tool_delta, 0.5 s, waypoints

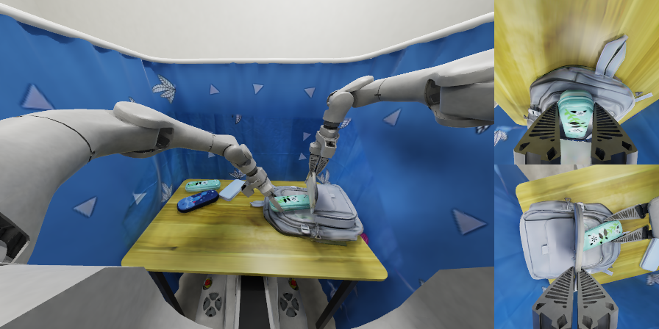R 334 357 595, -1 99 13, -96 -4 27, 6. L 160 502 542, 57 82 8, -13 -1 99, 83. Base. Camera 576, 0 46 89, 100 0 0

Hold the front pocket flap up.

R499497499501500500494 L448481537503500504477
